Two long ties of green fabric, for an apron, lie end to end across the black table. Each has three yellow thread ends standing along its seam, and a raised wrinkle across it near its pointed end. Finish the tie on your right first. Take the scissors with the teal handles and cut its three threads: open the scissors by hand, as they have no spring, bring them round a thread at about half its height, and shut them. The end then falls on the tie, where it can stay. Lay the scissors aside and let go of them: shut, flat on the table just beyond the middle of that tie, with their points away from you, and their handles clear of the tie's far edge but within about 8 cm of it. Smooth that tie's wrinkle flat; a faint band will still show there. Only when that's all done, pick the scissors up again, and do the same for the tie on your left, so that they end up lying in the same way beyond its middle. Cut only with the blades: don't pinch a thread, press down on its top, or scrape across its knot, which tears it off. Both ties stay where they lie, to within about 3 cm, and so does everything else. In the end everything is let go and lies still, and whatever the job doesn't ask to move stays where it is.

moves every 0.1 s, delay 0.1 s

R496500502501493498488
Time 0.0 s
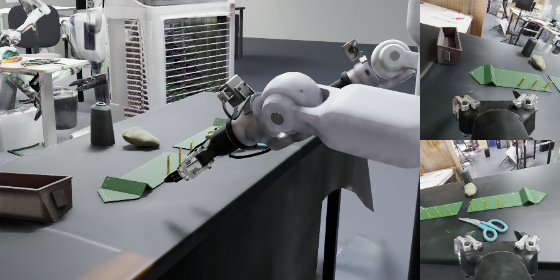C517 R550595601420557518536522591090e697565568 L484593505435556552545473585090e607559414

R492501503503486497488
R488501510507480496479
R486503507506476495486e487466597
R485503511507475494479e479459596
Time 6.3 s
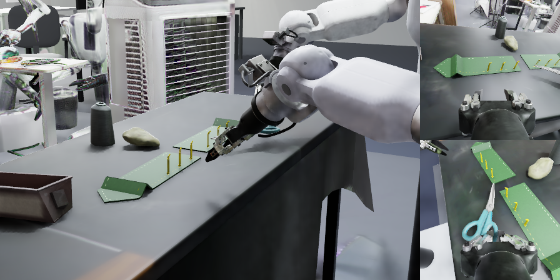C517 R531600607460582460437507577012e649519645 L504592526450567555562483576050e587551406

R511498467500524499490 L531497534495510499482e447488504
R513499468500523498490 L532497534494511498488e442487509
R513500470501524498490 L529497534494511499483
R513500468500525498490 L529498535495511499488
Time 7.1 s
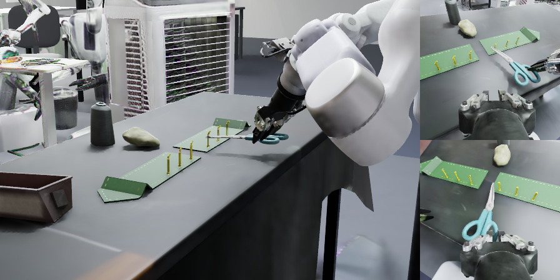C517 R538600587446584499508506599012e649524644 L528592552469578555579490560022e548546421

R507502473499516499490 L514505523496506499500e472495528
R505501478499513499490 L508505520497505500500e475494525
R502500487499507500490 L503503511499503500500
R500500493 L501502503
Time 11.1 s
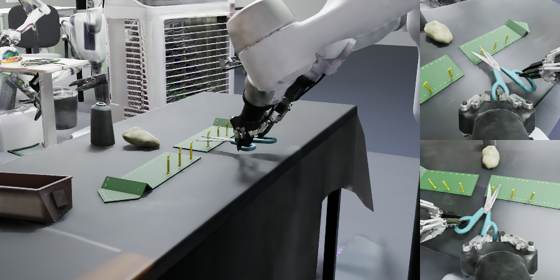C517 R531602587447585506523507597012e639527642 L519603570482580557590490542013e523527438

R500500487501514499490 L511499505499486501490
R501501489500507500490 L509500503500492500490
R502500492 L505499501
R517499493499497500490 L516498496501503499490e497492497
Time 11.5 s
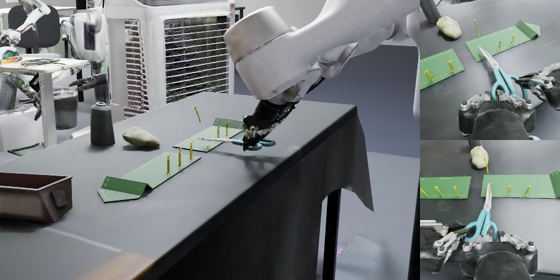C517 R531602584449585516538506592012e633533638 L522603570472580553583492556013e522530443

R533499492499494500490 L530498492501506499490e498491494
R536501507499488500490 L529500502501511499490
R531501522499485500490 L521500514501515499490
R519500534499486500490 L508498524501515499490
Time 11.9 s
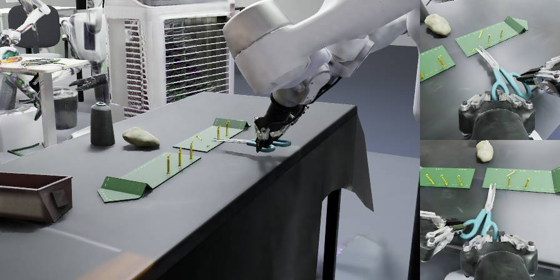C517 R542602586448585508526507596012e644527642 L531604570479580556588491547013e521528442

R510500536499487500490 L499498527501514499490e486482519
R504499523500493500490 L496497518501508500490e489485514
R502499508 L497497507
L500498501
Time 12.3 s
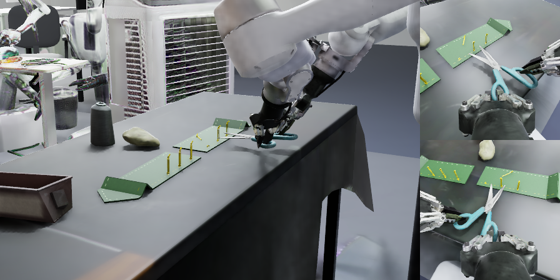C517 R545602596447585500513508599012e658517646 L531604577488580559594490533013e518523447

L500498501
L500498501
L499498501
L499498501
L500499501
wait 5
R491501506498501501490 L490498507499501501490
R482502512496502501490 L480497514497501501490
R478501513497504501490 L478497516498498501490
R480499510500505501490 L482497514500496501490e491486519
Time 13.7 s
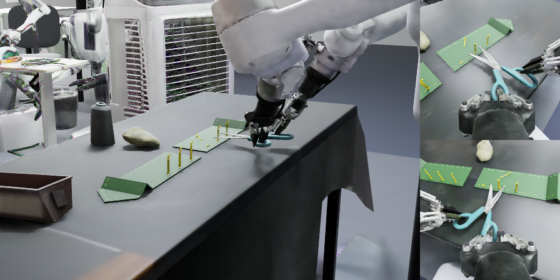C517 R542603599446584498514511598012e657517646 L528603580488581557594491532013e516522451

R489500500501509500490 L495498509500491501490e493490520
R494499493501514500490 L503498505499486502490
R498500487500515499490 L510500503498485501490
R498501486500514499490e476517494 L511500504499485500490
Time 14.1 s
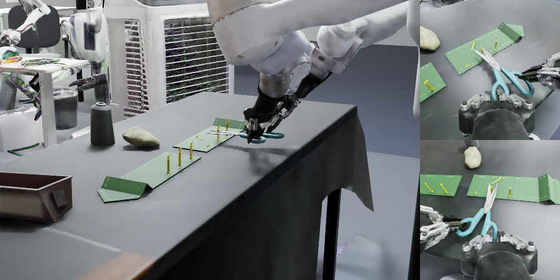C517 R538602599447584508530509595012e651521645 L526603583479582554588493546013e515522458

R499500490500508500490 L507499502500491500490
R502501492 L506500499
R517500493499497501490 L517500495500503500490
R532500491499494501490 L530500491500506500490
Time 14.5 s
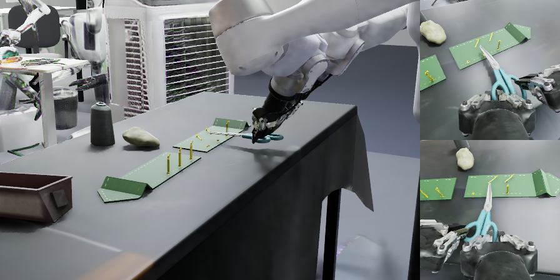C517 R539602597448584514539509592012e648524644 L529602583473582551583494555013e515526463

R536502504498489500490 L529501499500512499490
R529501519498485500490 L520501510501515499490
R517499533499486500490 L506500520501515499490
R508500535499487500490 L498500524501514499490
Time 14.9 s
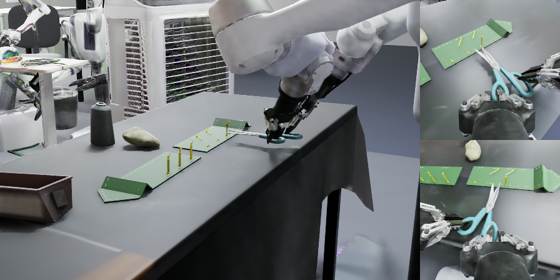C517 R551603601446584503522510597012e663514645 L538603585483582555591492540013e515524462

R500499523499494501490 L494499516501507500490
R498499509 L497500505e496491507
R498499501 Le497493504
R498499501
